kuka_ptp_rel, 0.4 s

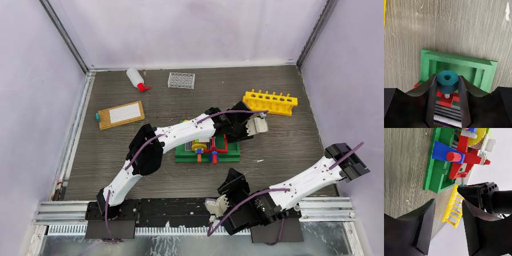R joints 112 54 26 -51 59 -13, 97 -149 123, 75 43 -51, 44 26 86, 40. L joints -62 133 118 -40 1 26, 278 -190 99, 26 -52 -82, -97 -11 -24, 30. Camera -171 -29 950, 50 2 -87, -1 -100 -3

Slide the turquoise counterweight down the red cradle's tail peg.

R: GRIP(40.5)
L: PTP_REL {A1 0.42, A2 -2.39, A3 -4.92, A4 2.50, A5 -0.06, A6 0.37}
L: GRIP(28.0)
